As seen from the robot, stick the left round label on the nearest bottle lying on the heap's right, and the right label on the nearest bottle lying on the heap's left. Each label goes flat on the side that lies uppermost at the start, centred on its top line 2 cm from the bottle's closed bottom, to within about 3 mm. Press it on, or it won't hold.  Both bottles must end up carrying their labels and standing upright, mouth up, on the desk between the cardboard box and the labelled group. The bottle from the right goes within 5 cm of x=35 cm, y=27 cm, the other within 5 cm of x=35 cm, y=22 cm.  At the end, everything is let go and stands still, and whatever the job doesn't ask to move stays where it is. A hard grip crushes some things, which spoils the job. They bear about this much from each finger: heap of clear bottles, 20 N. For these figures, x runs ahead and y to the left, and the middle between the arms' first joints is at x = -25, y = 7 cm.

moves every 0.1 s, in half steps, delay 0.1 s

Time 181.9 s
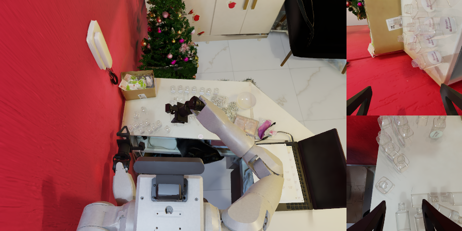C567 R494821378445583499498500600047e599783300 L431820358499539592500592461090e461806203

R617512456503496452500
R619514456501496452500
R622506462503496452500
R614504468505496454500
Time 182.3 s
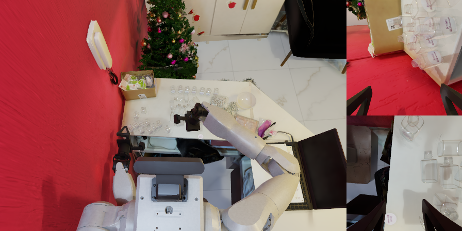C567 R516825367476597496494503600047e612773299 L431820358499539592500592461090e461806203

R604506469505496454500
R567518484502498472500
R534526498503500492500e509506483
R512528505e499522480
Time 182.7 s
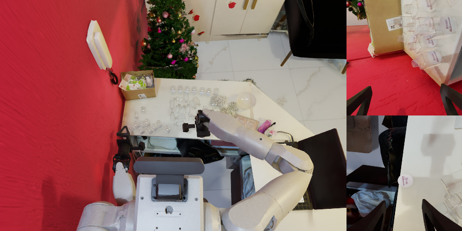C567 R533828361500600497492503600047e619764299 L431820358499539592500592461090e461806203

R505536492
R501532490
R500520500
R496514502
